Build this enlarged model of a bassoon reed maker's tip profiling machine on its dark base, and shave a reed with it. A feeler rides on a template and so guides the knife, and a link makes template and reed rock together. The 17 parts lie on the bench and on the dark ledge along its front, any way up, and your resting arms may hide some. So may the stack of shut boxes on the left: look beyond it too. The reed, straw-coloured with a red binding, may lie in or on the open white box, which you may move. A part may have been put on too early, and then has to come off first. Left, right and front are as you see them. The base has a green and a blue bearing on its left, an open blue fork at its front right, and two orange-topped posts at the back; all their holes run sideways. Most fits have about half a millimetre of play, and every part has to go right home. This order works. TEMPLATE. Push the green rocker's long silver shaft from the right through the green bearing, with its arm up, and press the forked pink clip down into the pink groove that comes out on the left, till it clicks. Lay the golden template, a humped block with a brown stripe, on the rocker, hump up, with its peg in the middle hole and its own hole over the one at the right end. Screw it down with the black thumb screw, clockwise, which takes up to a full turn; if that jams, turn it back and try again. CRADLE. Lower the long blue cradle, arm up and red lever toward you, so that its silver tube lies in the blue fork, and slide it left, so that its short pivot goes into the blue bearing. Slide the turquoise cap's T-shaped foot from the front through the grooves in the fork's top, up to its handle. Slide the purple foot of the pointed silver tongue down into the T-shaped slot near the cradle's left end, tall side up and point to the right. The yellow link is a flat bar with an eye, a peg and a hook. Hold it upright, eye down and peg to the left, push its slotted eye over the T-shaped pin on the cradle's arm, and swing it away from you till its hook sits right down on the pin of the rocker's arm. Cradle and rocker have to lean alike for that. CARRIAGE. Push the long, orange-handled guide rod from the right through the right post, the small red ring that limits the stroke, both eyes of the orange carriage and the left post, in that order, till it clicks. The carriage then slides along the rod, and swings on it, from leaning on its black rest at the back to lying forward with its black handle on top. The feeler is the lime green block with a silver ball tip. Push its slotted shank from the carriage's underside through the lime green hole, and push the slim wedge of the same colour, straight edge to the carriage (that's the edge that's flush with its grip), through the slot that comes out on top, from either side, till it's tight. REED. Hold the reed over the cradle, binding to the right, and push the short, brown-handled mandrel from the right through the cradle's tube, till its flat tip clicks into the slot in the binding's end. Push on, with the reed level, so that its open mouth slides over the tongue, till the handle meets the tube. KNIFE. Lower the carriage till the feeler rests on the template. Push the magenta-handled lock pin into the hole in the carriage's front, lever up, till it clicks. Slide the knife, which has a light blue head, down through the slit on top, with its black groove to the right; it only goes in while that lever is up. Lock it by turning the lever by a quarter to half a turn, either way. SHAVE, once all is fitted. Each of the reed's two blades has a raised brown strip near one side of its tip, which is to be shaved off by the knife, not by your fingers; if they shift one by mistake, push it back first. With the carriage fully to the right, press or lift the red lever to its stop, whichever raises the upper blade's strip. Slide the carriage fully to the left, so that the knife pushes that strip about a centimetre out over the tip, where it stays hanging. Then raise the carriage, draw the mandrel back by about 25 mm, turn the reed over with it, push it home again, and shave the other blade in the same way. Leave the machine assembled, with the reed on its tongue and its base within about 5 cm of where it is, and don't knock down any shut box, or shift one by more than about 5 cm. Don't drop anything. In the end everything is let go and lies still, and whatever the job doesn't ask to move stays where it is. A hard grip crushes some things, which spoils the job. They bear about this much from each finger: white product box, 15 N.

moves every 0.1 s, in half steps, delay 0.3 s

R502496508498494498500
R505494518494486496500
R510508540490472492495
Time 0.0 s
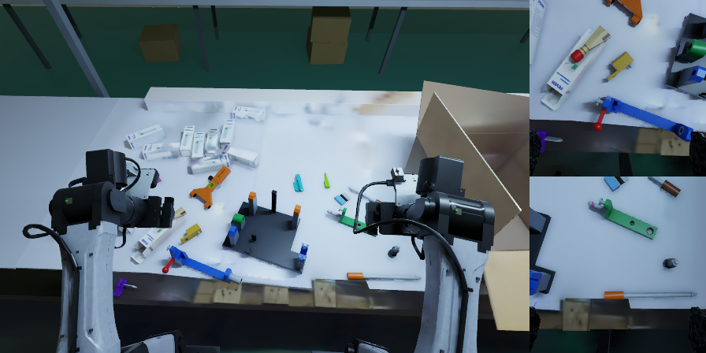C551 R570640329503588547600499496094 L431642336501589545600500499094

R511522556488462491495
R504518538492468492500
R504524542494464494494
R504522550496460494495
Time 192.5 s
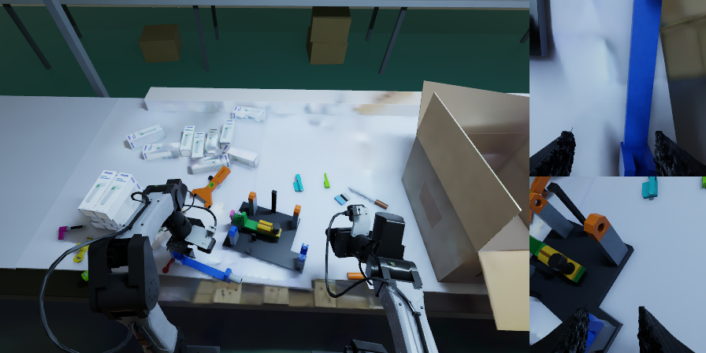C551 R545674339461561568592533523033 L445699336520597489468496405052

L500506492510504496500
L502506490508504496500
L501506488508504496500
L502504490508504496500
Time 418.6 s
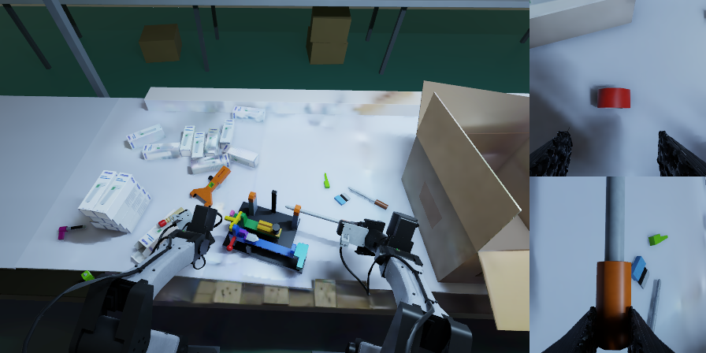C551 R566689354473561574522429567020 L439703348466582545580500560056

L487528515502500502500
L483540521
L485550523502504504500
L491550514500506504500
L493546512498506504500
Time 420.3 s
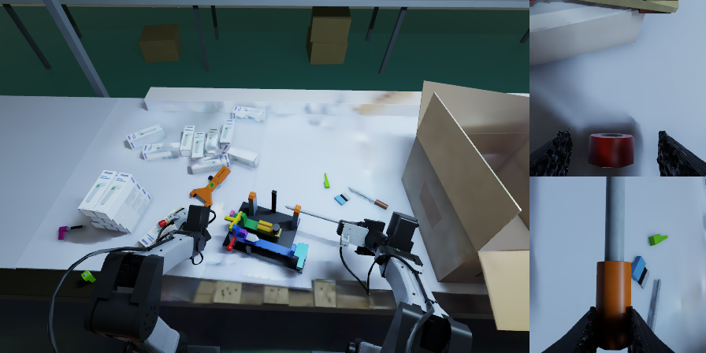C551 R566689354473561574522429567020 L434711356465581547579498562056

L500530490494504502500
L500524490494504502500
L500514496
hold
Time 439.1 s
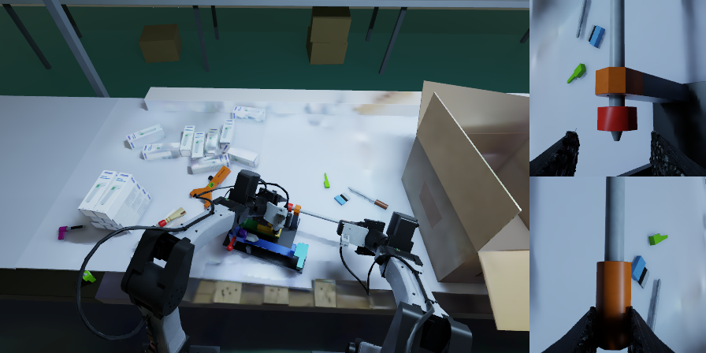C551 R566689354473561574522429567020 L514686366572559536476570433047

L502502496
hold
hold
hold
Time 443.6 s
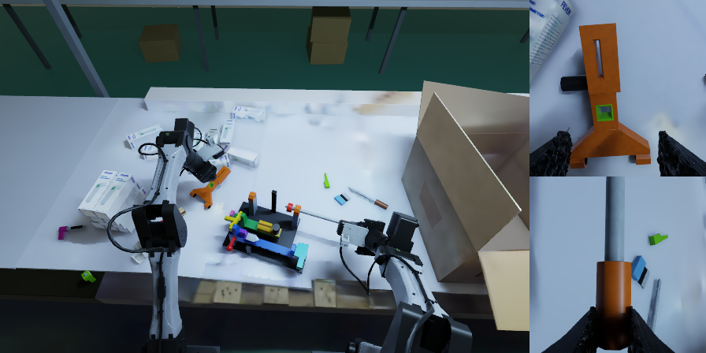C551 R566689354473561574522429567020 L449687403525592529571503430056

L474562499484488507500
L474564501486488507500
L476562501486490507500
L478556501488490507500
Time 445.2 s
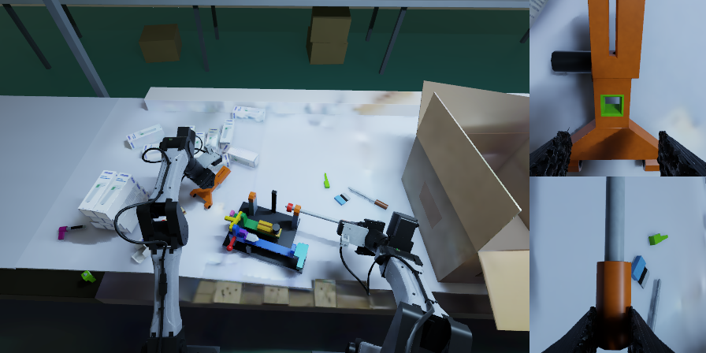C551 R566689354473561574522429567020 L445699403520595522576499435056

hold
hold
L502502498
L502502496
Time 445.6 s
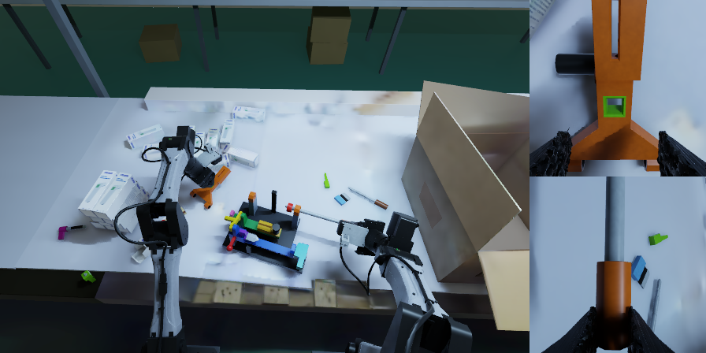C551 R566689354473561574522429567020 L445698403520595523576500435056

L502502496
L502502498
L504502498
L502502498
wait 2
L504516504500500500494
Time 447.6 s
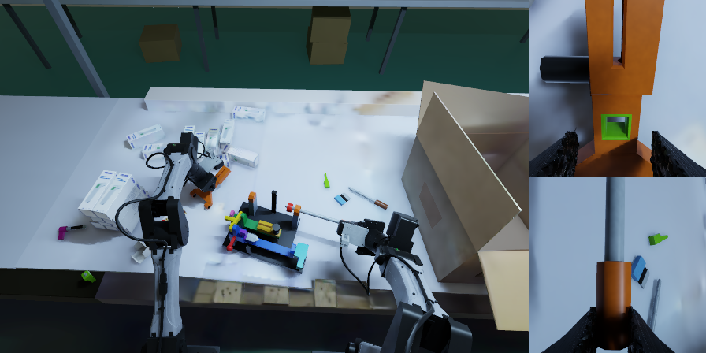C551 R566689354473561574522429567020 L446706405520595523577499436048

L510526508
L508518506
L508516506
L508516506
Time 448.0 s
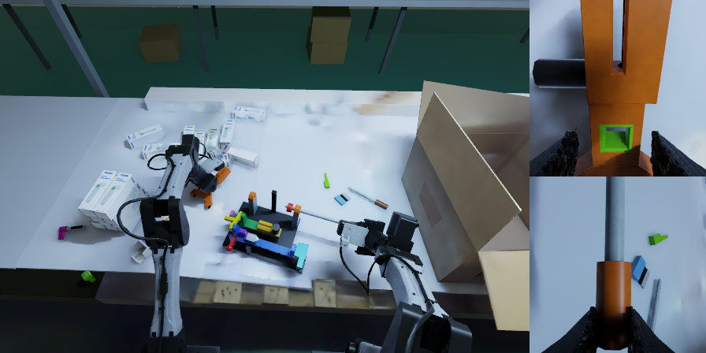C551 R566689354473561574522429567020 L446709405520595523577499436048

L508514506
L508512504
L504512502
L500508502
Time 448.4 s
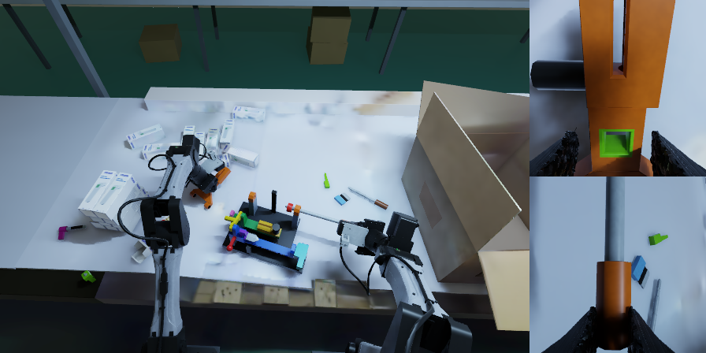C551 R566689354473561574522429567020 L447709405520595523577499436048

L498500502
L496500502
hold
hold
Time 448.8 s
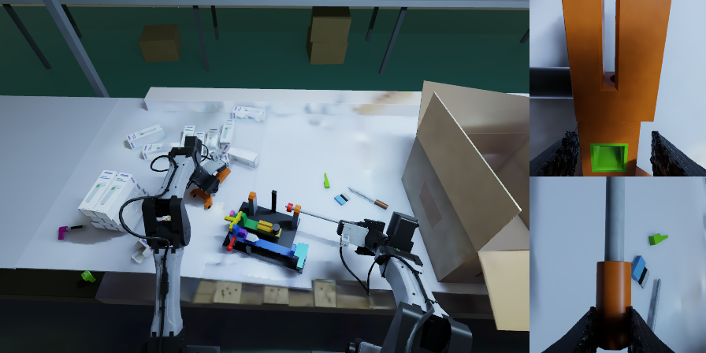C551 R566689354473561574522429567020 L448711406520595523577499436048

L498498500500500502460
L498498500500500500460
L498498500500500500473
L500498500500500500473
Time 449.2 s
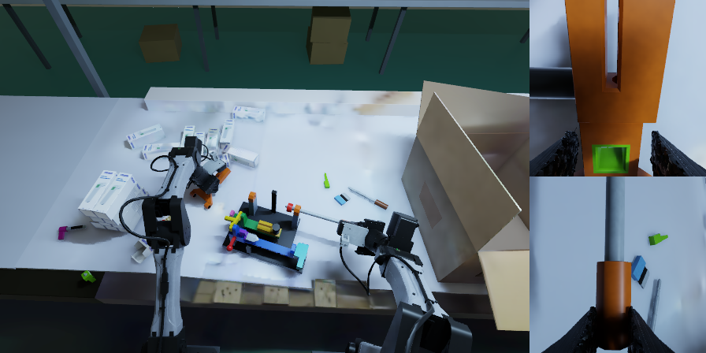C551 R566689354473561574522429567020 L448711406520595523577500436038

L500498500500500500473
hold
hold
hold
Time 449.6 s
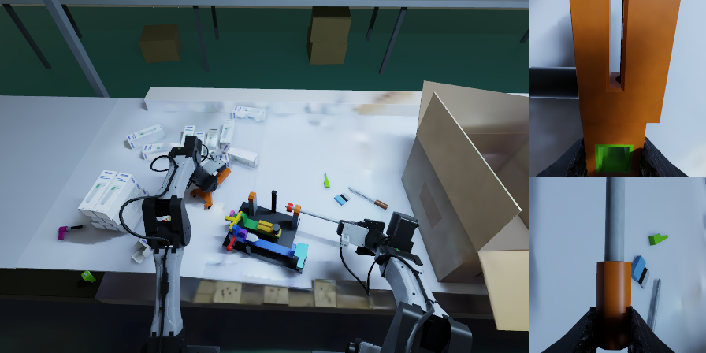C551 R566689354473561574522429567020 L448711406520595523577500436028

hold
L500482500
L500466500
L504440504504500500490
L508414506508500502490
L520396509518498501490
L531390511524498503490
L545374510532498502490
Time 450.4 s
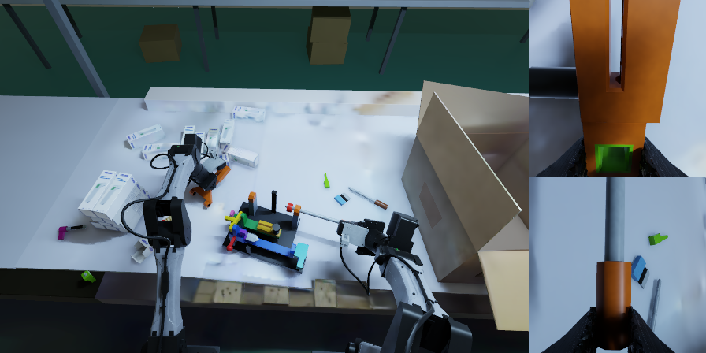C551 R566689354473561574522429567020 L447707407519595524577501436028

L553324523548496502490
L538322532550496500490
L520346533546496498490
L532354531548494498490
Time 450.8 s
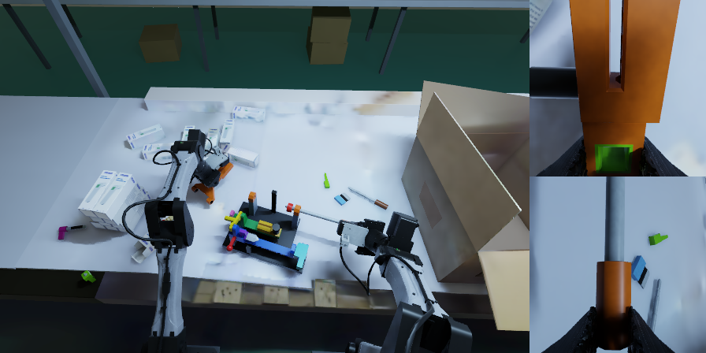C551 R566689354473561574522429567020 L452703407517595526577504436028

L551356528552492495490
L579340524562490493490
L571342527560494491490
L545354528552496491490
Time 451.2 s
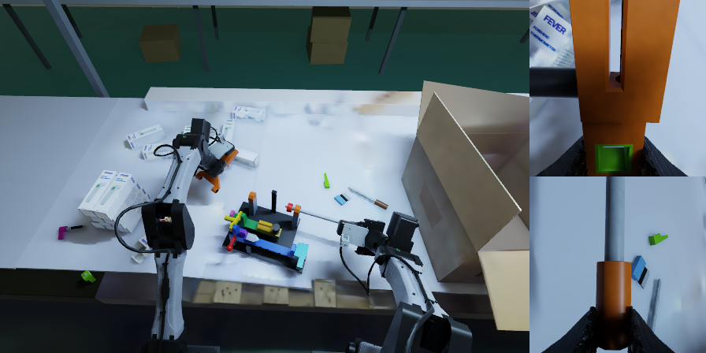C551 R566689354473561574522429567020 L457689410517590541578513439028

L544346534558492489490
L553348521561486485490
L547362512553488485490
L574338506563490481490
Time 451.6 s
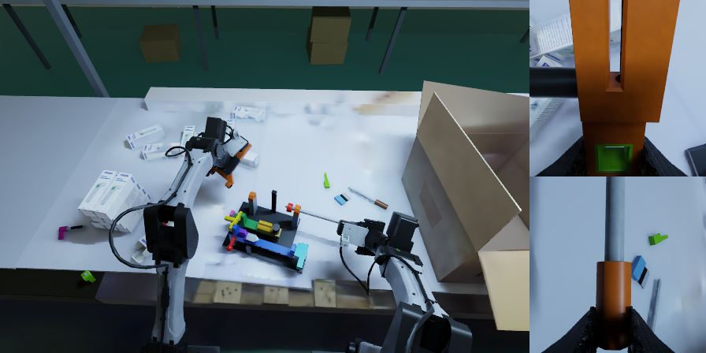C551 R566689354473561574522429567020 L470680410518583553578521441028

L555344517559492481490
L556338503563490477490
L534352508555490479490
L550344496559488473490
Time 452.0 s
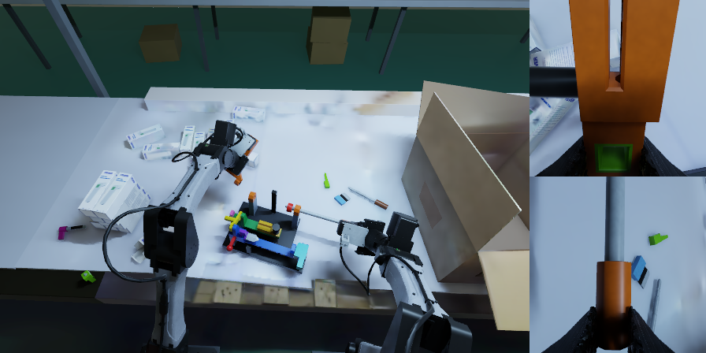C551 R566689354473561574522429567020 L478675409518576563581525446028

L538350502553490477490
L547348488557492471490
L530354493551492475490
L535352482555492469490
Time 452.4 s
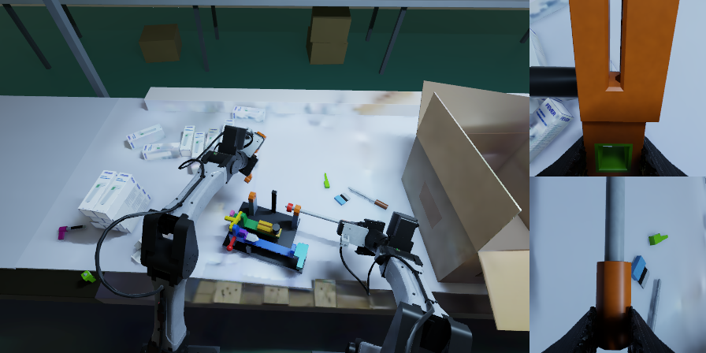C551 R566689354473561574522429567020 L486670408520566572583527452028

L524354493551492473490
L523356489551492473490
L533352476554492465490
L521360479551492469490
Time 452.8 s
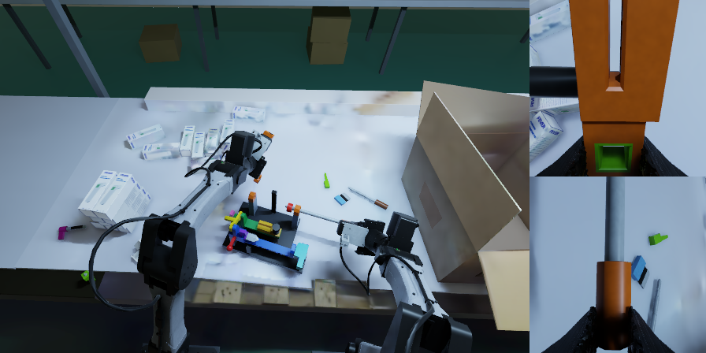C551 R566689354473561574522429567020 L492667405523558578586526456028

L532354462554494463490
L521352479552494467490
L511356481549492470490
L516362467552492461490
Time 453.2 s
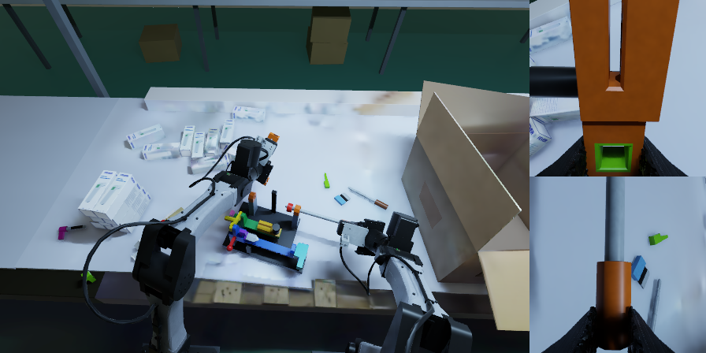C551 R566689354473561574522429567020 L498665401525550583588524459028

L521372445558492451490
L519376447554494455490
L516384449554496453490
L507400444554498453490
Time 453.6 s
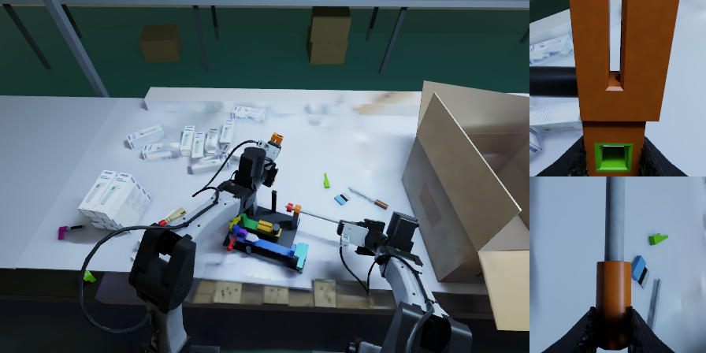C551 R566689354473561574522429567020 L502663397528541587590520462028

L499416434552496451490
L500434426544500456490
L504450422534506464490
L510464421527510471490
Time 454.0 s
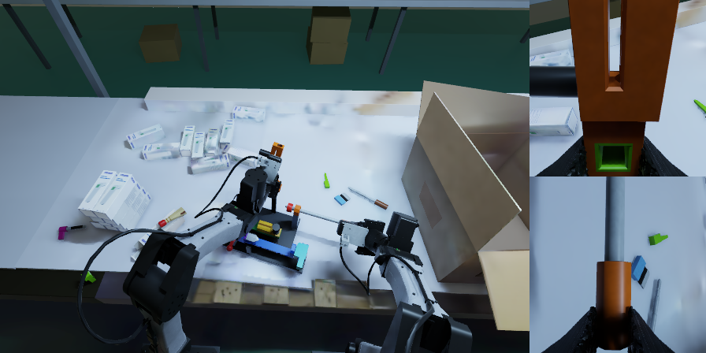C551 R566689354473561574522429567020 L504664390529524593594513468028

L514472425521514477490
L519480437515514483490
L523486447511516487490
L526492453508516492490
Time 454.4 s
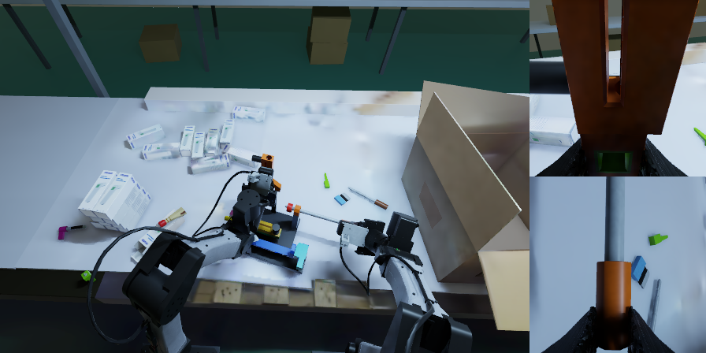C551 R566689354473561574522429567020 L500663384526506596596504474028

L526496457506516492490
L526502461504516494490
L526508463504516496490
L526510467502514498490
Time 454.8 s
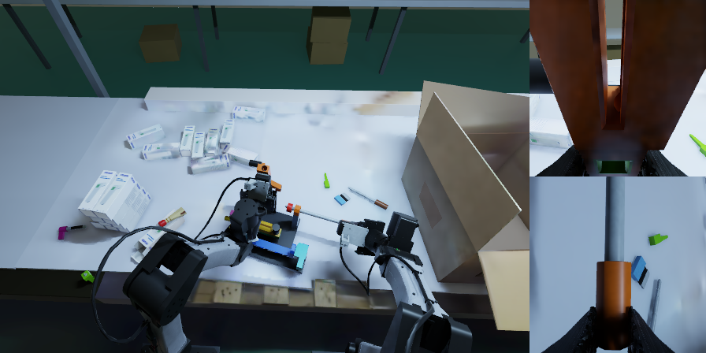C551 R566689354473561574522429567020 L500663381526500597597500474028

L519510475502512500490
L509486486506508496490
L509486486506508496490
L509488486506508496490
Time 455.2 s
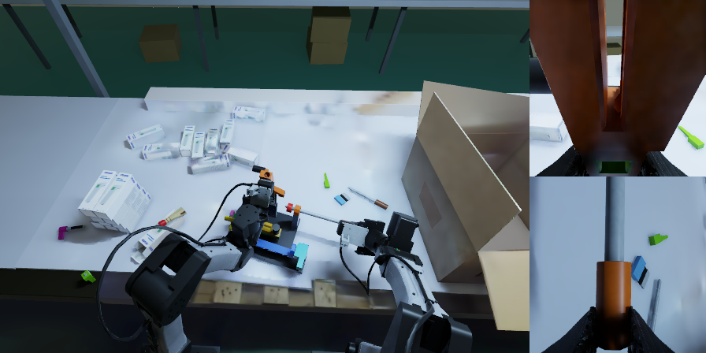C551 R566689354473561574522429567020 L502666378529501596596500471028

L507490486506508496490
L507492486506508496490
L509492486506508496490
L507494486506508496490
L507494486506508496490
L507494486506506496490
L507494486504506498490
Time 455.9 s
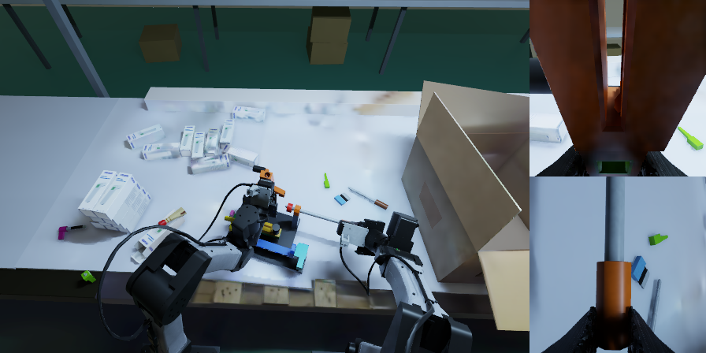C551 R566689354473561574522429567020 L502666378530500596596500470028

L507494486504506498490
L505496486504506498490
L506494490502506498490
L506494494
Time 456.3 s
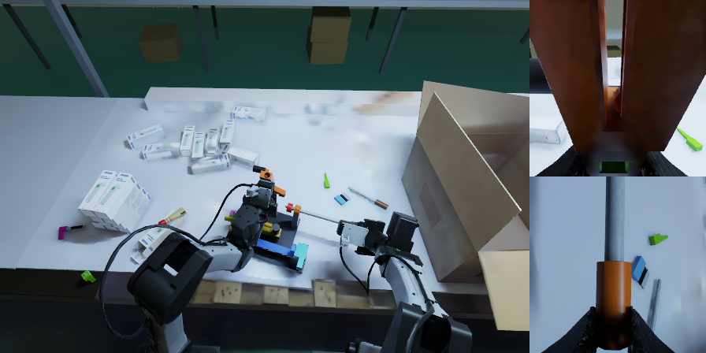C551 R566689354473561574522429567020 L502666378530499595595499470028

L504492498
L502492498
L502492498
L502492498
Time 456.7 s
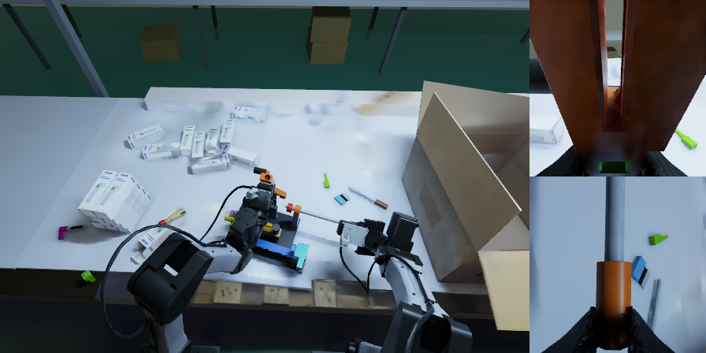C551 R566689354473561574522429567020 L503667377532499595595499468028

L502492498
L500494498
L500494498
L500494498
L498494500
L498494500
L496494500
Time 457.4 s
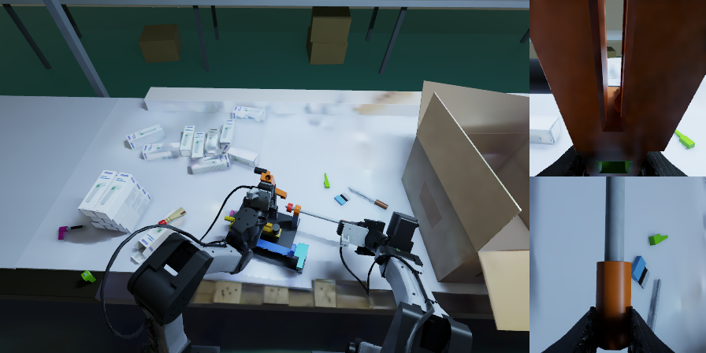C551 R566689354473561574522429567020 L503667376533499594594499467028

L496494500
L494502502
L494510502
L494510502
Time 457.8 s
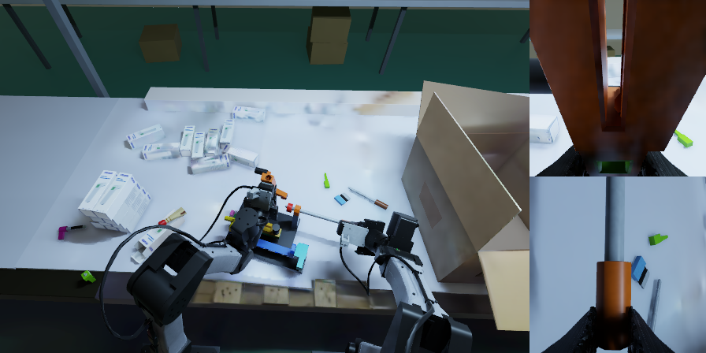C551 R566689354473561574522429567020 L504667376534499594594499466028

L494516504504496500490
L494520506
L494524506
L494528508
L494534508
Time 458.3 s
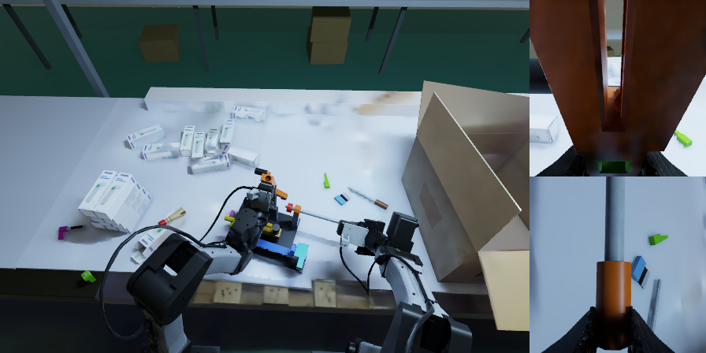C551 R566689354473561574522429567020 L504667376534499594594498466028

L494538508
L494538508498494504490
L494538510498494504490
L494538510496494506490
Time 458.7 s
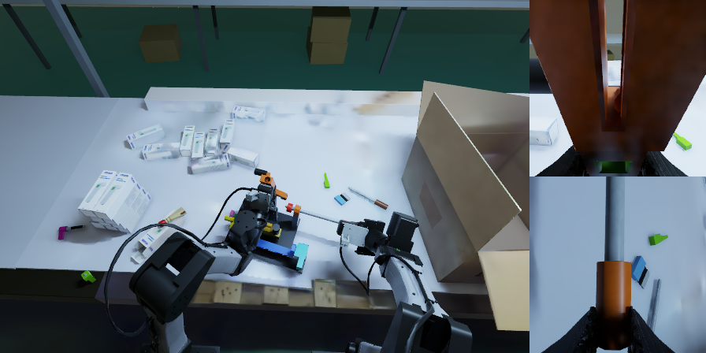C551 R566689354473561574522429567020 L503667375534496594594498466028

L496538510496494506490
L494540510494494506490
L494540510494494506490
L496538508494496506490
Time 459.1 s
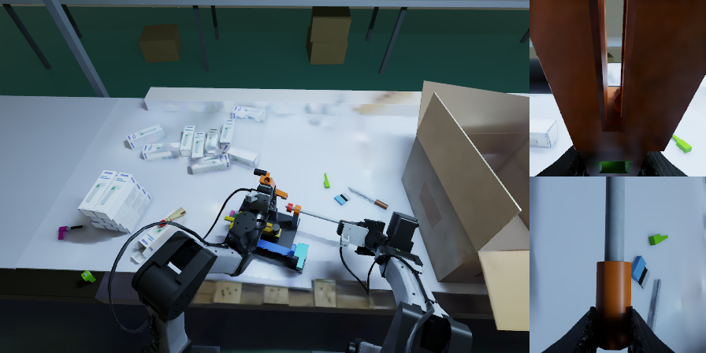C551 R566689354473561574522429567020 L503667375534495594594497466028

L496538508492496508490
L496538508490496508490
L496540508489496511490
L496538506489498511490
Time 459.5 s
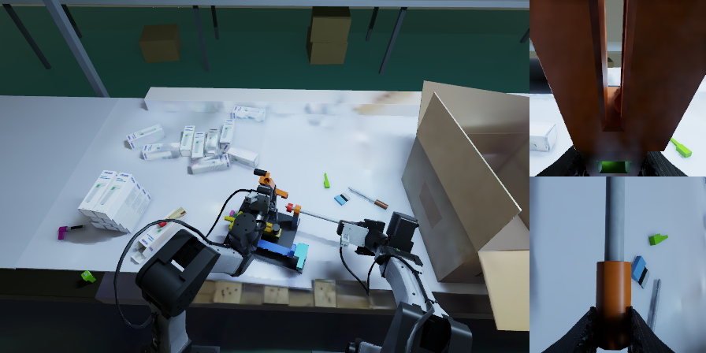C551 R566689354473561574522429567020 L503667376533491594594496466028

L496538506489498511490
L496538506489498511490
L498538506489498511490
L500534504490498508490
L500534504490498508490
L498534506488498509490
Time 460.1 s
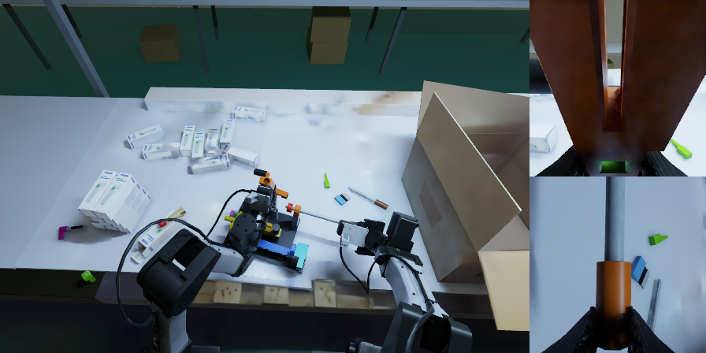C551 R566689354473561574522429567020 L503667376533491594594497466028

L498534506488498509490
L498534506488498509490
L500534504488498509490
L498534506488498509490
